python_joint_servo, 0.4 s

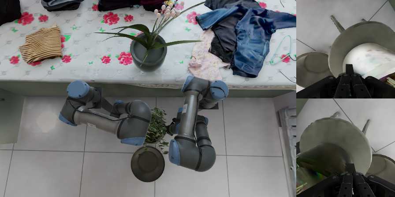R joints 74 -166 -143 44 73 203, -216 -138 -273, 1 30 -95, -64 -73 -23, 0. L joints -197 -165 -137 48 95 -147, -215 96 -273, 0 -29 -96, 64 -74 22, 0. Camera -276 8 1126, 24 -1 -97, 0 -100 1
right.servo_j([1.293, -2.903, -2.498, 0.771, 1.271, 3.536])
right.gripper.move(0.000)
left.servo_j([-3.440, -2.875, -2.396, 0.833, 1.650, -2.565])
left.gripper.move(0.000)

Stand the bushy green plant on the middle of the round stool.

right.servo_j([1.295, -2.916, -2.491, 0.781, 1.263, 3.539])
left.servo_j([-3.438, -2.884, -2.383, 0.851, 1.653, -2.565])
